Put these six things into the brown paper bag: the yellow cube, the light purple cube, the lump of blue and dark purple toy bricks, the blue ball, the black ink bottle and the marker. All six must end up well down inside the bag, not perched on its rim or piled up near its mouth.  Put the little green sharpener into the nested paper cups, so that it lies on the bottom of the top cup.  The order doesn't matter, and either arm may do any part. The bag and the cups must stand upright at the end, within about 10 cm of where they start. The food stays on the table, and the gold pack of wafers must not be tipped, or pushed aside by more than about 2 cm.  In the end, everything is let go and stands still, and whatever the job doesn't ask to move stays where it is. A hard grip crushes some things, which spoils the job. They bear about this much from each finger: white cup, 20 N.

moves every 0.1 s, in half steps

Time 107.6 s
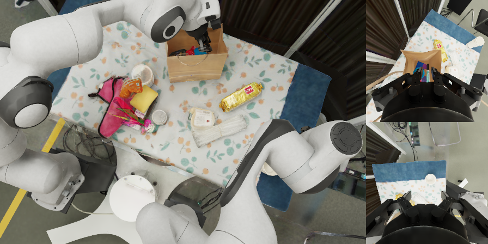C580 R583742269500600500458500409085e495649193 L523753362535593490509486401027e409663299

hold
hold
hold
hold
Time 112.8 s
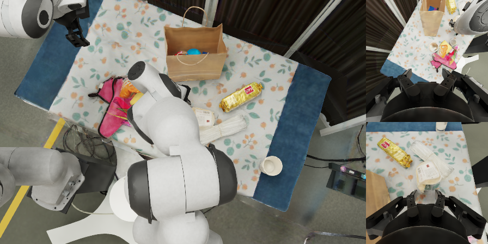C580 R503798315544588484464501407052e501656247 L426727362517599502514500401085e388648245

R502504500 L504500501
L504500501
L503500503
hold
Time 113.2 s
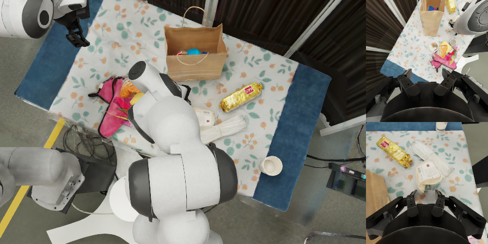C580 R503798315544588483464500407052e501657248 L426727362517599502514500401085e388648245

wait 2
R502506498500500500508 L503500503
R507514497500500500508 L503500503
R516532493500498500508 L503500503
R522550490 L503500503
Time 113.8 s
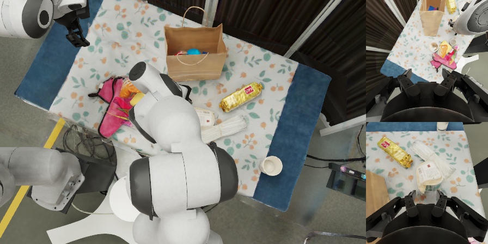C580 R504800316545588484465501407060e502658249 L426727362517599502514500401085e388648245

R523558487 L503500503
R520558482 L503500503
R514546483
R510532484
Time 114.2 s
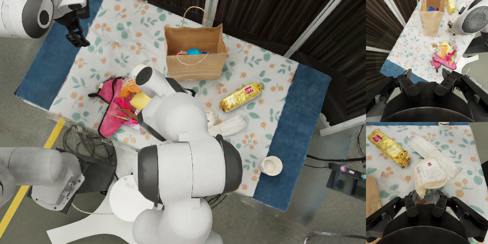C580 R508808314545588483465500407060e504661254 L427727362517599502514500401085e388648245

R502516488
R500504492
R499498494
R499498496
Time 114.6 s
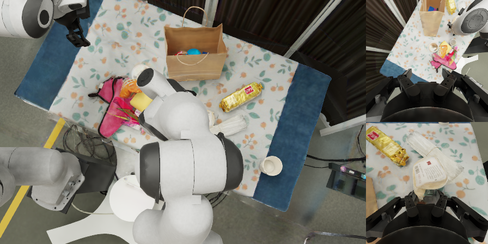C580 R508810314544588483464500407060e505661255 L427727362517599502514499401085e388648245

R499496496
R499496496
R499496494
R501496494
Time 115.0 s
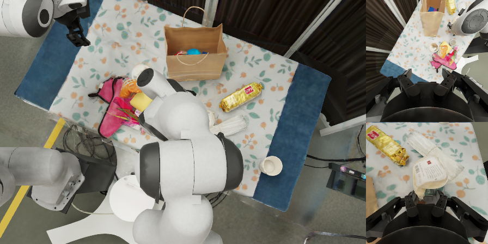C580 R508810314544588483464500407060e505661255 L427727362517598502514499401085e388648245

R501496494
R503496495
R503494497
R502494498
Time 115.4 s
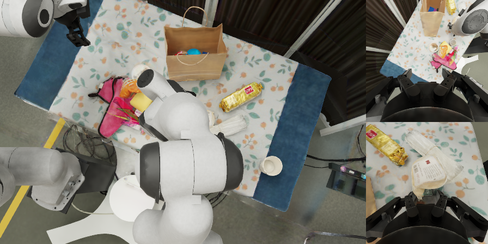C580 R508810313544588483464500407060e505661255 L427727362517598502514499401085e388648245

R502492498
R502492500
R502494500
hold
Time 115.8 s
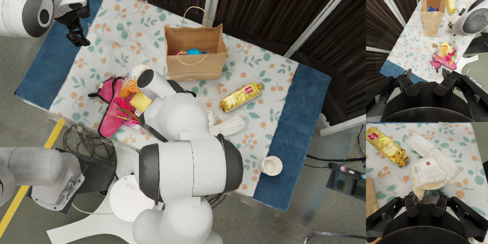C580 R508809313544588484464501407060e504661254 L427727362517598502514499401085e388648245

hold
hold
hold
hold
R500500500498500502460
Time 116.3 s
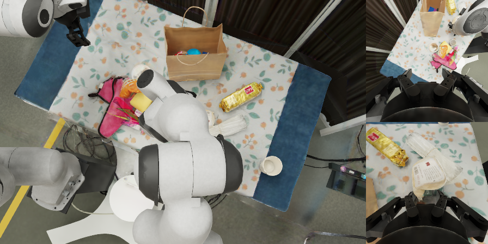C580 R508809313544588484464501407060e504661254 L427727362517598502514499401085e388648245

R500500500498500502460
R500500500498500502460
R500498500498500502460
R500498500498500502472
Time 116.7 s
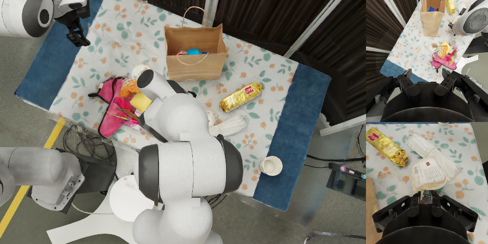C580 R508809313544588484465501407028e504661254 L427727362517598502514499401085e388648245

R500498500498500502472
R491498502498500502472
R482496506
R466496513
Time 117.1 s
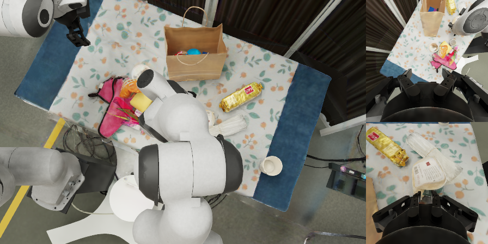C580 R508809313544588484465500406028e504661254 L427727362517598502514499401085e388648245

R453494521
R435486527
R426482529
R436456521
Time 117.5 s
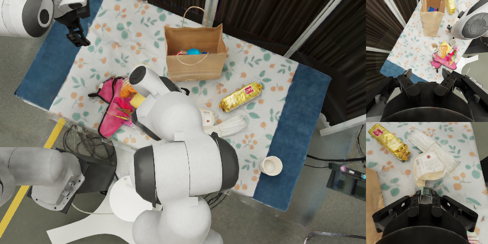C580 R500807316543589485465501406028e502660253 L427727362517598502514499401085e388648245

R450432512
R497402487
R536376465
R581368435
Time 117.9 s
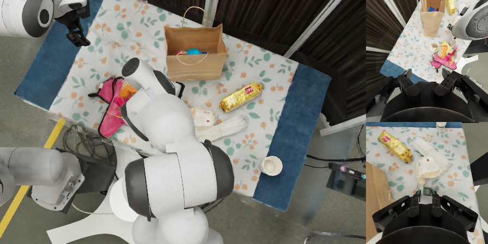C580 R499795317542589483465499406028e499656246 L427727362517598502514499401085e388648245

R611372411502500498490
R632390391
R640406382504502501490
R641426383505502503490
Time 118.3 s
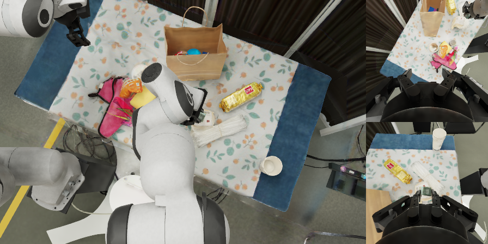C580 R518779304543589483465498406028e494648222 L427727362517598502514499401085e388648245

R641440387507500506490
R640454391507500508490
R639464393507500508490
R639476395505502507490
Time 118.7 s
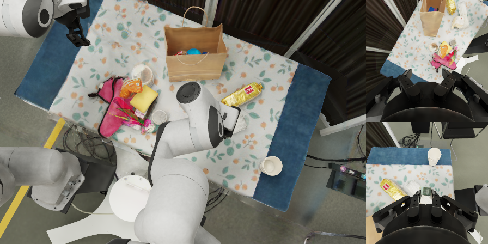C580 R541771288539591484464499407028e489648204 L427727362517598502514499401085e388648245

R641484395505500505490
R644498400
R646508400504498501490
R631522411
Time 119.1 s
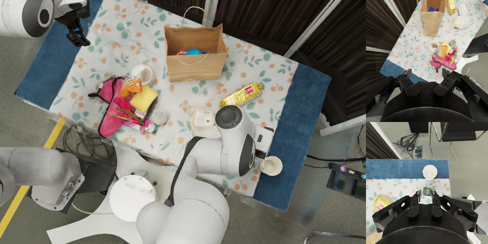C580 R563770273536592486464500407028e488648198 L427727362517598502514499401085e388648245

R619532421
R593542440
R573554456
R548556475
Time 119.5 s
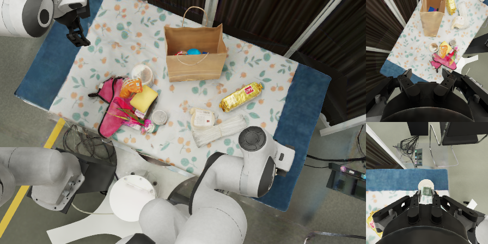C580 R577773263538592488464502407028e490648200 L427727362517598502514499401085e388648245

R533554489495498503490
R521540498
R518526504
R517516506
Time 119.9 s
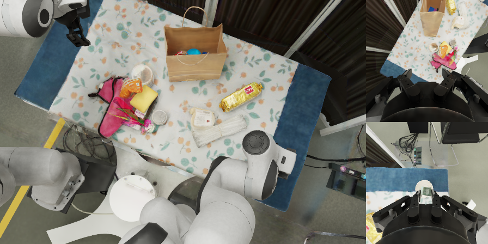C580 R578778261536592487465501406028e494647204 L427727362517598502514499401085e388648245

R519510506
R517510506
R515510505
R511510504
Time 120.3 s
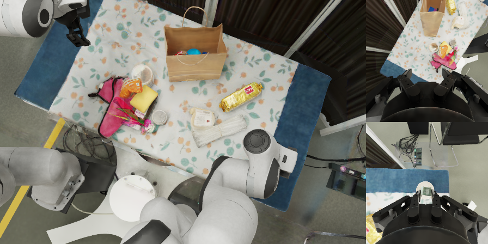C580 R579778262537592487465500406028e496647205 L427727362517598502514499401085e388648245

R505508503
R502504500
hold
R498496500
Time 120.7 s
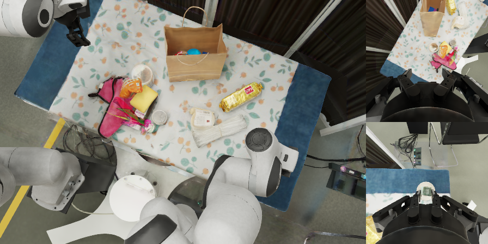C580 R580780262536592486465500406028e498647207 L427727362517598502514499401085e388648245

R498494500
R498494500
R498494498
R497494497
R497494497
R497494497
R497494497
R498504498
R500512498
R500526498
R498542500
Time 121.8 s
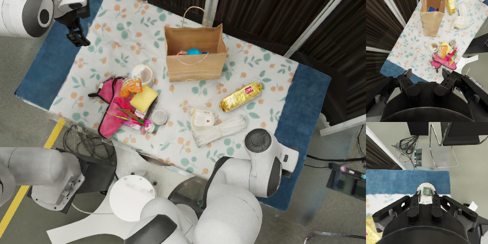C580 R581780262538591487465501406028e498647208 L427727362517598502514499401085e388648245

R494548499
R492552500
R493544503499500506516
R495534503499500506516
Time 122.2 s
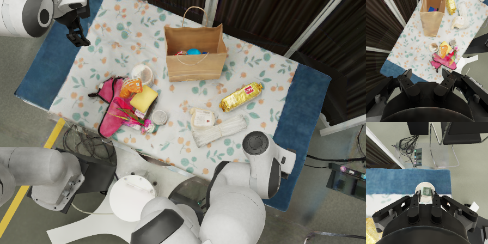C580 R581783261538591487465501406028e501647210 L427727362517598502514499401085e388648245

R497524503499500504516
R499518504499500504510
R499516506
R499518506
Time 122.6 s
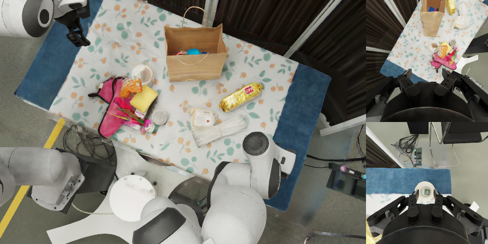C580 R580785261537592487465501406044e502647210 L427727362517598502514499401085e388648245

R499516506
R501514504
R503508505
R505502503
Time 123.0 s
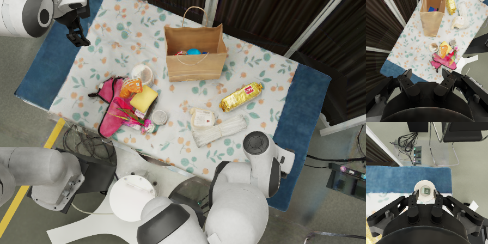C580 R580787262536592487465500406044e503647212 L427727362517598502514499401085e388648245

R503498503
R502496500
hold
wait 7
R496486499
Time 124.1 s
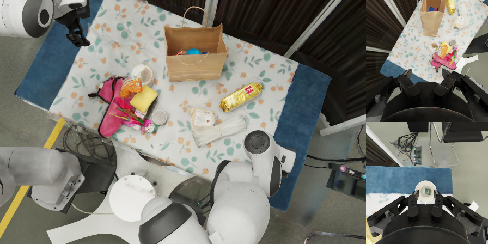C580 R581787262536592487465500406044e504647212 L427727362517599502514499401085e388648245

R496476499
R496442499505500513540
R496410499509498524540
R494376499514494540540
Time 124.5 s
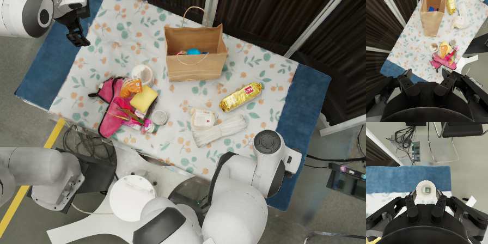C580 R581782262527596488462499408064e501647209 L427727362517599502514499401085e388648245

R493354503521494547528
R489362506521494545515
R485380511518494539500
R485418511513492527500
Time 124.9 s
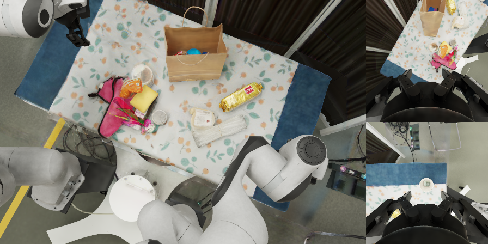C580 R581762262507600498462500408085e494648196 L427727362517599502514499401085e388648245

R485450511508492520500
R486478509503494513500
R487492505502494509500
R487498503501494506500
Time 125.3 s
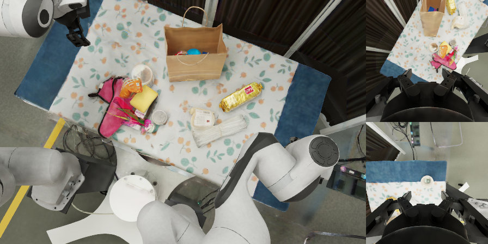C580 R581757263503600499463500407085e493648194 L427727362517599502514499401085e388648245

R489498502501494506500
R489498502501496506500
R492498500503496507500
R494496501503496505500
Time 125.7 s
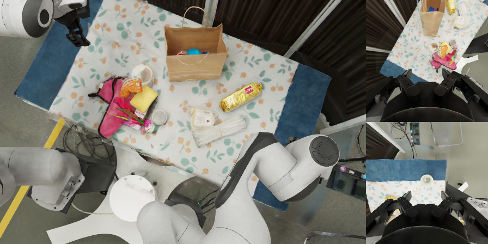C580 R580758263501600500463500407085e494648194 L427727362517599502514499401085e388648245

R498496502
R498496502
R498496502
hold
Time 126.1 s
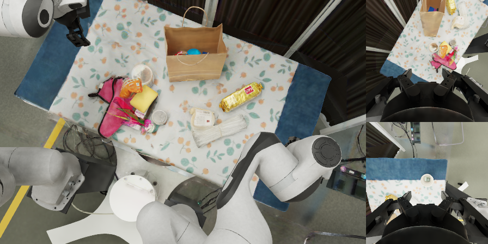C580 R580757264500600500465500406085e494649193 L427727362517599502514499401085e388648245

hold
hold
hold
hold
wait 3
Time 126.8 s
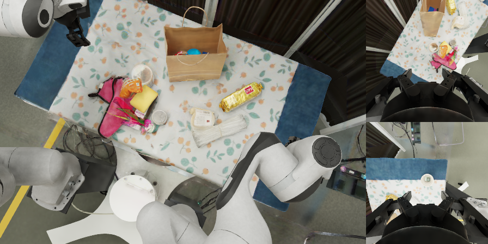C580 R579757264500600501465500406085e494649193 L427727362517599502514499401085e388648245

hold
hold
hold
hold
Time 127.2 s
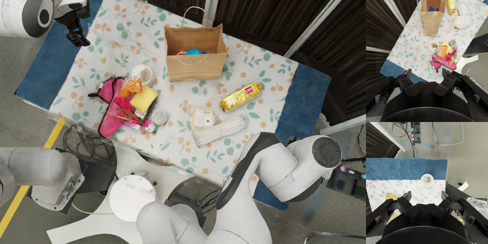C580 R579757264500600501465500406085e494649193 L427727362517599502514499401085e388648245

hold
hold
hold
hold
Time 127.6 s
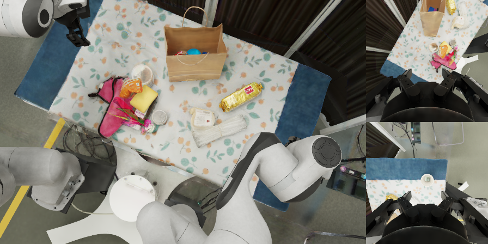C580 R579757264500600501465500406085e494649193 L427727362517599502514499401085e388648245

done
